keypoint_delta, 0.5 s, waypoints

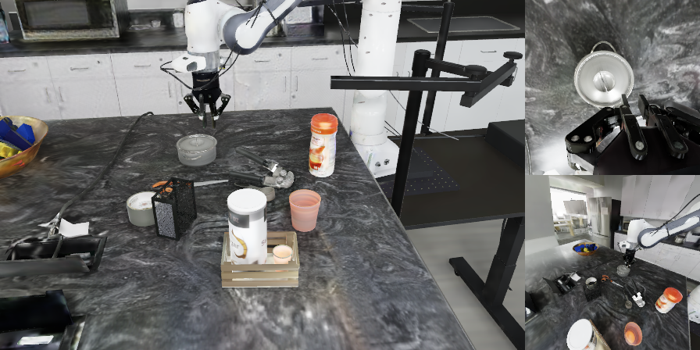R -159 555 1236, 1 100 -1, 99 -1 -13, 22. Camera 685, 0 51 86, 100 1 0

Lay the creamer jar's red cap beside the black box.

R581483489460500548535501456
